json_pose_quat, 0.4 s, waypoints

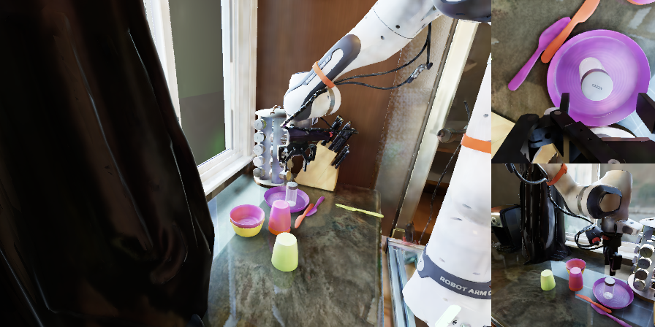R 426 -276 161, -1 -1 -100, 86 51 -1, 70. Camera 234 544 534, 40 -83 -39, -90 -44 0
{"arm": {"position": [0.426, -0.276, 0.161], "rotation": [0.001, -0.496, -0.868, 0.004], "gripper": 0.070}}

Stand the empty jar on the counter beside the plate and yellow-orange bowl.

{"arm": {"position": [0.434, -0.281, 0.067], "rotation": [0.003, -0.518, -0.855, 0.001]}}
